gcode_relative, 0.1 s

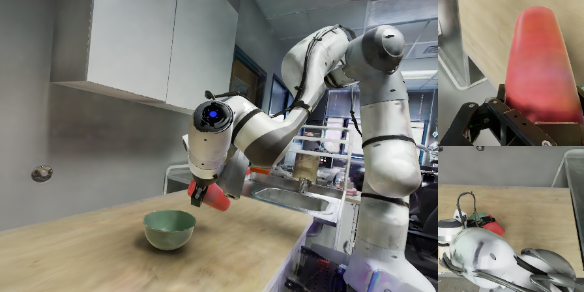R 475 208 152, 45 -65 -62, -13 64 -76, 77. Camera 107 754 331, 52 -85 -5, -85 -52 12

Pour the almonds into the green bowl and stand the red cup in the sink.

G91 G1 X0.4 Y0.1 Z0.5 A0.0 B0.0 C0.0 S36.9
